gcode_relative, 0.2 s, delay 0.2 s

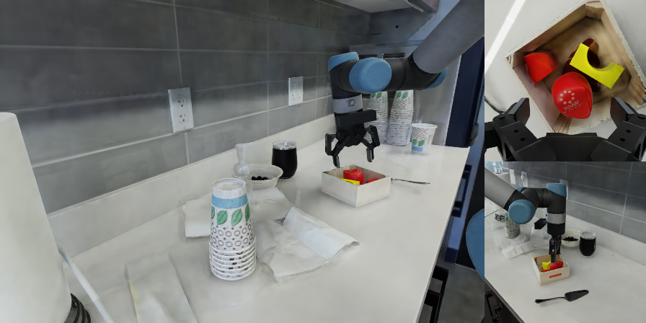R 512 -215 89, -12 -13 -99, 64 75 -17, 85. Camera 80 529 368, 75 -58 -31, -62 -78 -4

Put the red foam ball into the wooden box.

G91 G1 X0.0 Y0.0 Z0.0 A0.0 B0.0 C0.0 S85.0
